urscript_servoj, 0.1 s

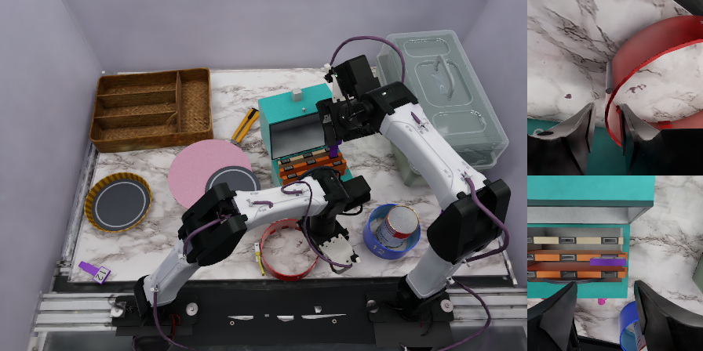R joints 25 97 97 -58 4 6, 362 -142 208, 49 16 -86, 31 -95 0, 57. L joints -67 127 105 -67 12 84, 173 -87 45, -19 -9 -98, -48 88 1, 23. Camera -156 38 956, 48 0 -88, -1 -100 -1
servoj([0.4364, 1.6994, 1.6849, -1.0143, 0.0716, 0.1093]) # right
rq_move(77) # right
servoj([-1.1626, 2.2187, 1.8354, -1.1760, 0.2180, 1.4713]) # left
rq_move(183) # left

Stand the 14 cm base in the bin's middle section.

servoj([0.4087, 1.7691, 1.7272, -1.0203, 0.0250, 0.1224]) # right
rq_move(74) # right
rq_move(180) # left
